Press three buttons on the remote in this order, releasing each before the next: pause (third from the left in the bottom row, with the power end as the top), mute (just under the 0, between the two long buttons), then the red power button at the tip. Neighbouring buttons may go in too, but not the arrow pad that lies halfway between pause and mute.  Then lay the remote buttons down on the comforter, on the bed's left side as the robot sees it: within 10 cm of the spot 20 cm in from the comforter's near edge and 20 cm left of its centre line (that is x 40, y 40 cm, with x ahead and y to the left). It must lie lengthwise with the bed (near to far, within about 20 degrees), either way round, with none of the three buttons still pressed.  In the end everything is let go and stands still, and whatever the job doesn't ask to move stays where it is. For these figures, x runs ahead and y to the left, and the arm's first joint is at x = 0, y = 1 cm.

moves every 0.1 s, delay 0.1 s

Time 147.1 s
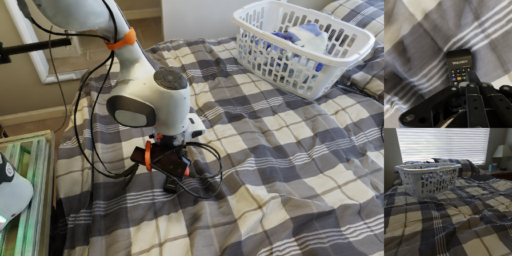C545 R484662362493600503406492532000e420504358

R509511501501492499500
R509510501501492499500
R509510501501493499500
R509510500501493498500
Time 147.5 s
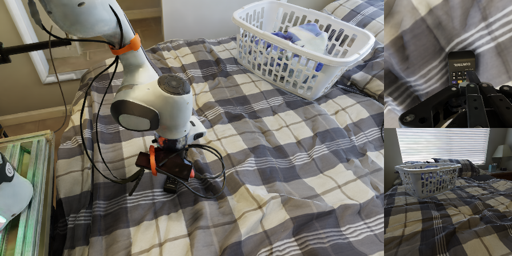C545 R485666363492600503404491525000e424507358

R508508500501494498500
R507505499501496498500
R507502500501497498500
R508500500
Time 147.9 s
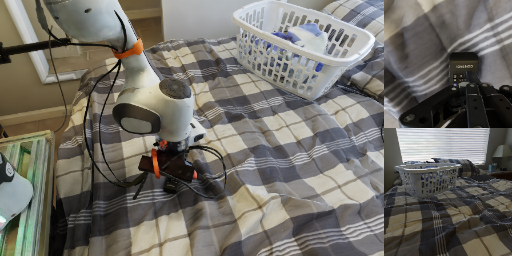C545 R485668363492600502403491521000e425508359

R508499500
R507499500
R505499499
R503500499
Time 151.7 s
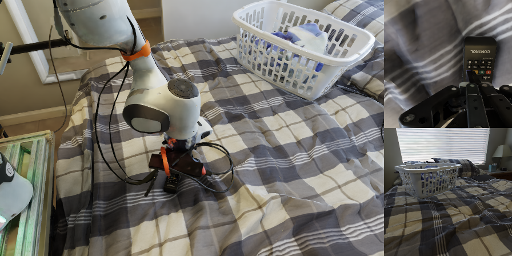C545 R491670372493600504402493518000e429512361

R501490539497501502500
R500497526497501502500
R499504514497501502500
R498511502497502502500
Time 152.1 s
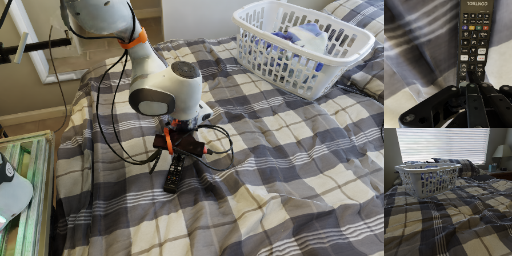C545 R491668384493600504402493518000e427512366

R497517497497502502500
R498519497497502502500
R499520498498502501500
R501519500
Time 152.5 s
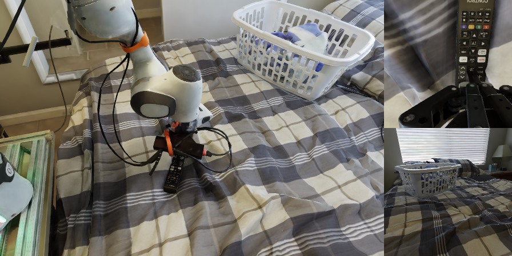C545 R490673383491600502402491518000e429514367

R501519501
R501517500
R501517500
R501501500
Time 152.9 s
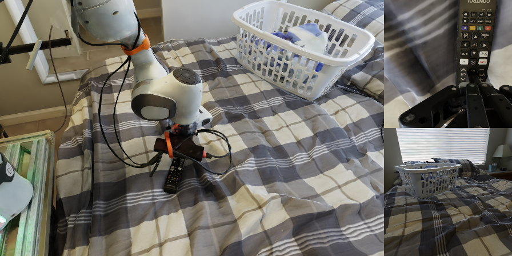C545 R491673383491600503402491518000e430515367

R501485500
R502480512497501500500
R502475523495501499500
R499478533495501500500
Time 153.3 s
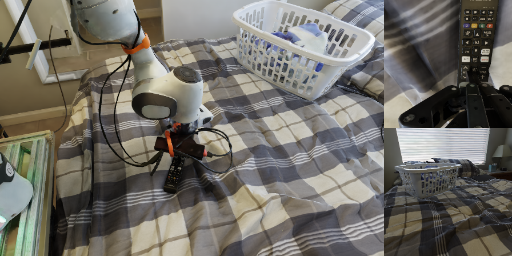C545 R492671385493600502402492519000e429515368

R495482539495501500500
R493492528496501501500
R494500514496501501500
R496507500496501501500
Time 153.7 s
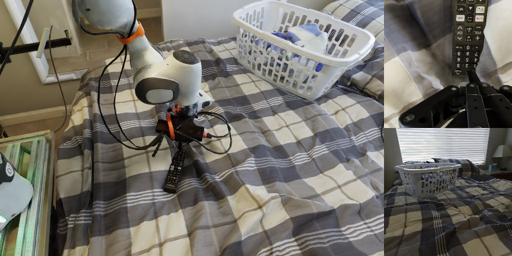C545 R491669398494600502402493518000e427515372

R498513493496502501500
R500517492496502501500
R502519494497502500500
R505518495497501500500
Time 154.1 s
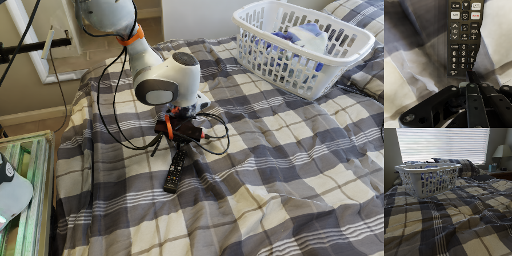C545 R490673397492600500402492518000e427516373

R505517496
R505515496
R505514496
R503499496
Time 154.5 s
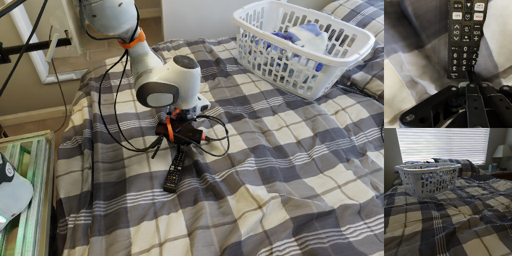C545 R490674397492600500402492518000e428517374

R502484496
R502481495490501501500
R502479494482500503500
R500479493475500505500
R499480494471499505500
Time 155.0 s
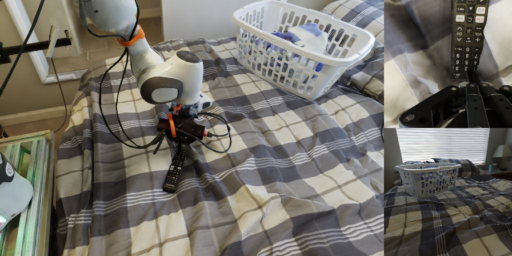C545 R491670396489599489402491518000e426518377

R501484493469499505500
R504489490468499504500
R508493487467499504500
R510495484467499503500
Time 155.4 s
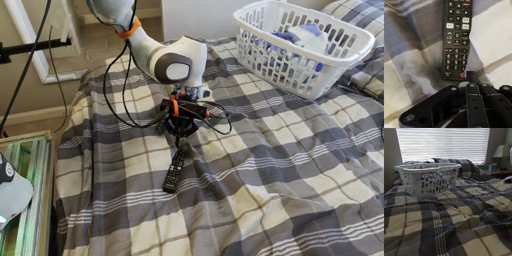C545 R488666396482592464402488517000e423522385

R513495483466499503500
R514494483466498502500
R515493484466498501500
R516492485466497501500
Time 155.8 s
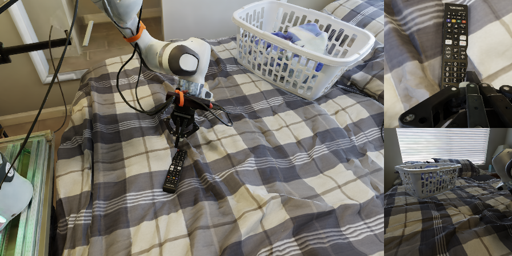C545 R488666393476577440403485518000e425532393

R515492488474498499500
R515492492482499497500
R514490493488500495500
R513486493491500495500
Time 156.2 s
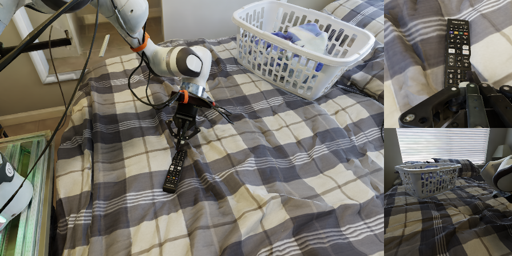C545 R489668392475565428403484519000e427543398

R511484493492500495500
R509484494493500495500
R506487495494500495500
R502493497496500497500
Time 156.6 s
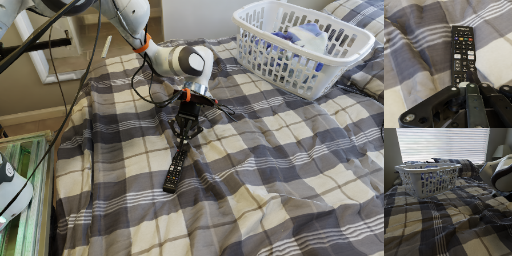C545 R492665390477562425403488519000e427544399

R499497498
hold
R499501499
R500502498
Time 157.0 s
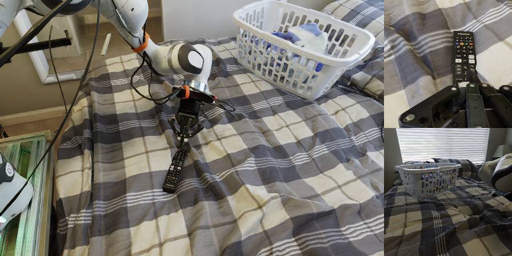C545 R492664390478561424402490519000e426544400

hold
hold
hold
hold
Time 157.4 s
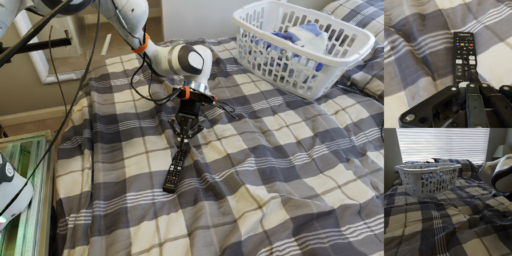C545 R492664390478560423402490520000e426545400

hold
R499503502501502498540
R497506504500503497540
R497511504500503497540
R497515504501502498540
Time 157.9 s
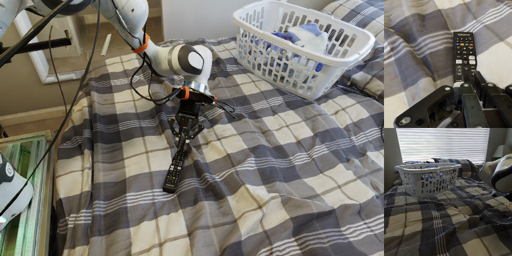C545 R492664390478560423403492521020e426545400

R497520505501501499538
R498523506501501499530
R498524507502501499521
R498524508502501499512
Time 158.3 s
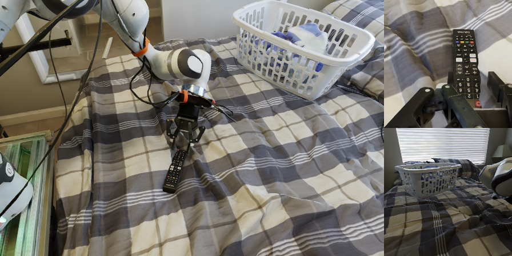C545 R491668389479559422403492521056e426547401

R498521508503502499500
R499516508503502499500
R499515508503502500500
R499514508503502500500
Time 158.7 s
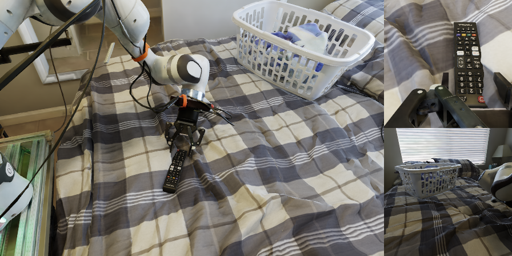C545 R491672389479559422402493520060e427550401

R498516508503502500500
R498517508503502500500
R498516507503503500500
R499513507503503500500
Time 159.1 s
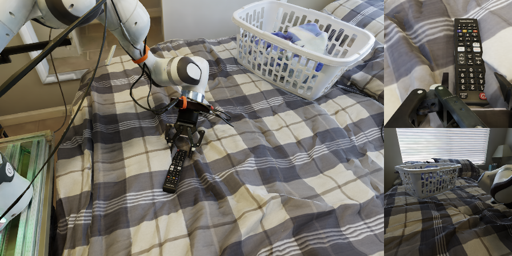C545 R491674389480559422402493520060e427552402

R499512507504502500500
R499512507504502500500
R499512507504502500500
R499512507504502500500
R499512507504502500500
R499512507504502501500
R499512507504502501500
R499512507503502501460
R499513507503501501460
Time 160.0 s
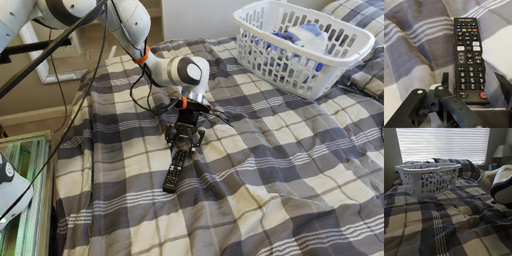C545 R491674389479559422402494521057e427552402

R497514506503501501460
R495515505503501501460
R495513504503501501460
R495513504503501501460
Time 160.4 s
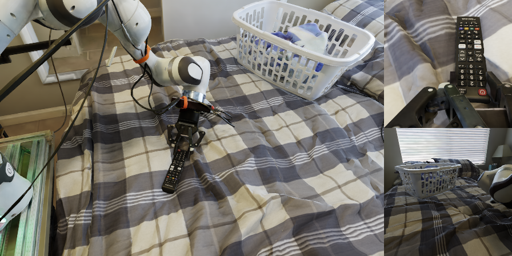C545 R492674390479560422402494521043e428552401

R495501505504503501460
R494489506506505500490
R491473510510511499490
R489457514514516497490
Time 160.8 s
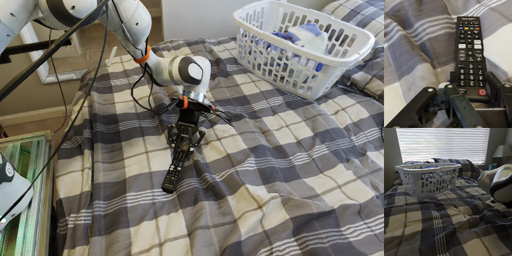C545 R492674391477561424403494524042e428550400

R486446517517520495490
R482440518518522494490
R477441519518522493490
R472446520518522493490
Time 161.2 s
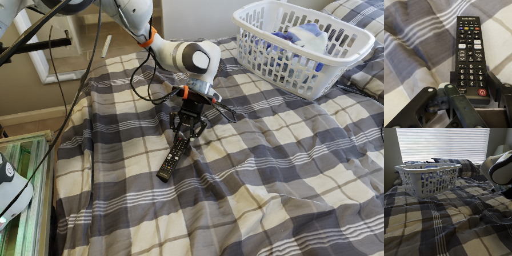C545 R492662397468574440409495542042e427539395

R468453522517521492490
R466457523516521491490
R465460525515521490490
R465462526515521489490
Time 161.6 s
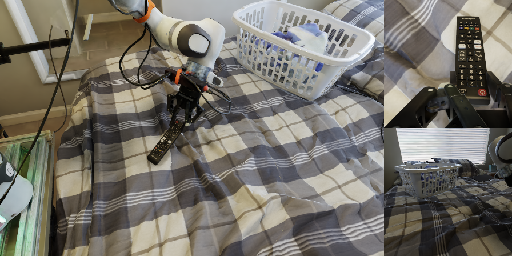C545 R487651406466585459419495559042e423525389

R464463528515521488490
R463464529514520488490
R461466531514520487490
R460468532513519486490
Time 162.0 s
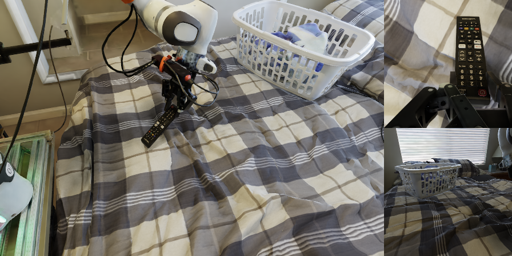C545 R482643416471593478432496573042e415513382

R460470533513519485490
R460472533512518485490
R460474534512518484490
R460475534512517483490
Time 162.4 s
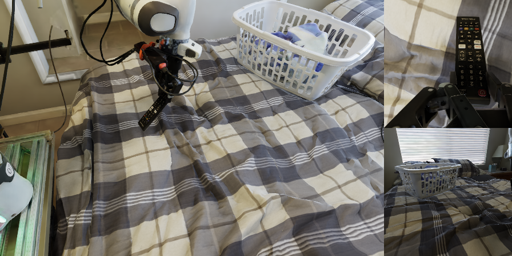C545 R476638429485599493446498584042e407505377

R467481521509512488490
R469482519508511487490
R472483521508511485490
R478486514506508488490
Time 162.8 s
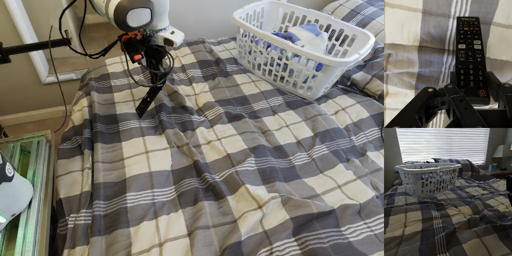C545 R470634439500600503458497591042e400500373

R474487519506508487490
R473487523507509484490
R474487528507509480490
R471488531508508478490
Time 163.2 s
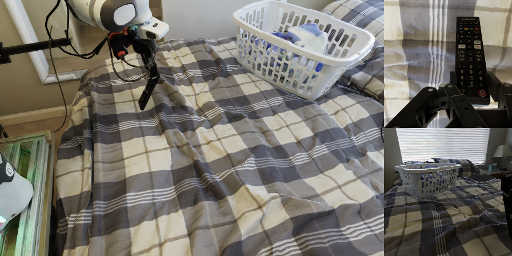C545 R465632449517598507467499594042e395499372

R472491529508507478490
R476493526508506479490
R483495516506504485490
R489498513506502485490
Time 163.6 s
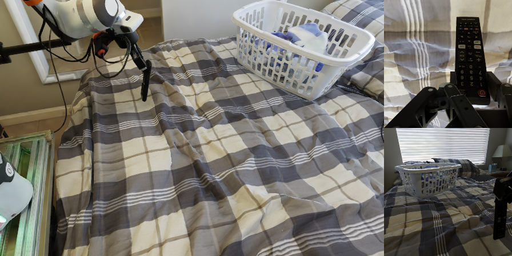C545 R458630459539591512473499596042e391499374

R493500512505501484490
R496501512505500484490
R496502513505500484490
R498502513504500485490
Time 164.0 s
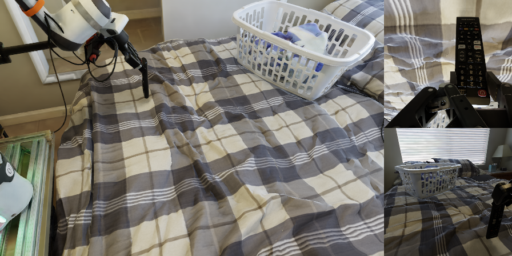C545 R455631463553584516474499596042e387500378

R500501511503500485490
R502499509502500486490
R504499507503500484490
R504500506504500481490
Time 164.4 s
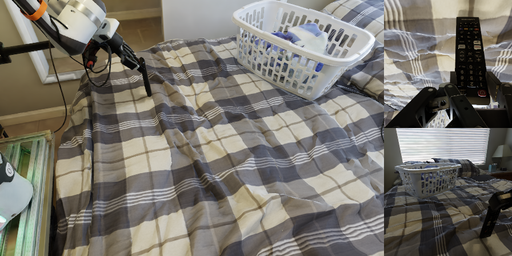C545 R454633466563576518474499596042e383502382

R504500504503500482490
R503499503502499487490
R504497503501499491490
R506494501501499494490
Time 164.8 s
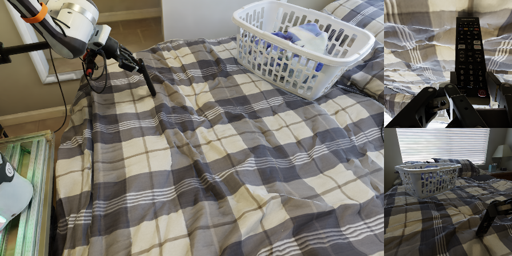C545 R454635467572567520474499597042e380504386

R507492500500499496490
R506491499500499497490
R504491499500499497490
R502493498
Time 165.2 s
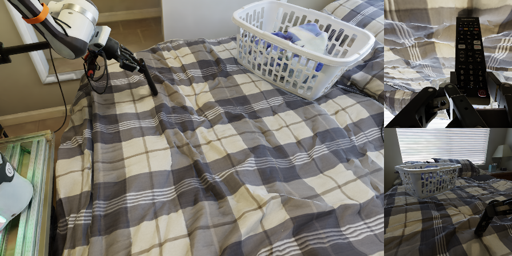C545 R455634467573565520474500597042e379505387

R500495498
R498497498
R498498497
R499499497
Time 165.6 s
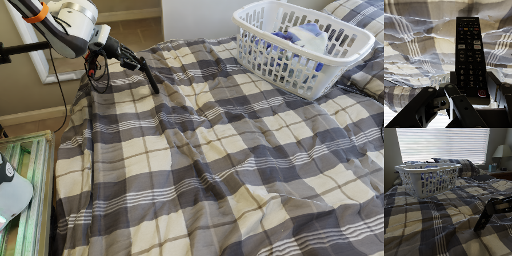C545 R456633468574564521473500596042e378505387

R499499497
R499499497
R499499497
R499499498
hold
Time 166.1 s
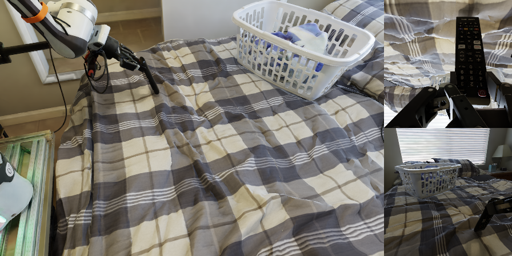C545 R455633467574564521473500596042e378504386

hold
hold
hold
hold
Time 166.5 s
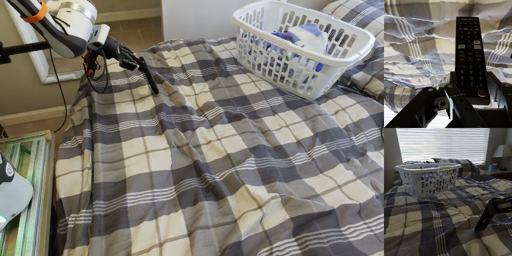C545 R455633467574564521473500596042e379504386

hold
R500504500
R500507500
R500509500
R500511501
R501514502
R501515503
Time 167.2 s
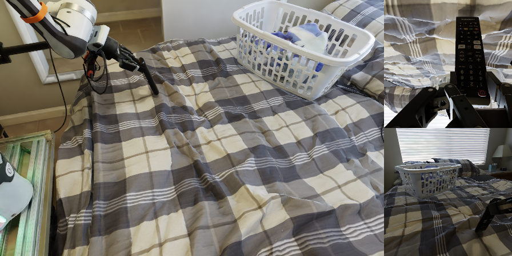C545 R455633466574564521473500596042e379504386

R501517503
R500519504
R500518505
R500519506
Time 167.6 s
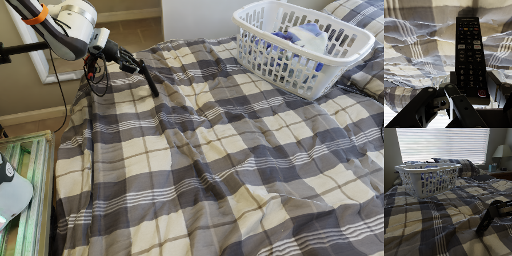C545 R455636465574564520473500596042e378505387

R501519507
R502518508
R502519508
R502520508
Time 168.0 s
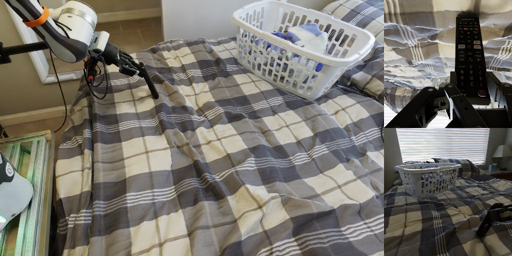C545 R455638465575563520474501596042e378506389

R502521508
R501523508
R500500500500500500490
R500500500
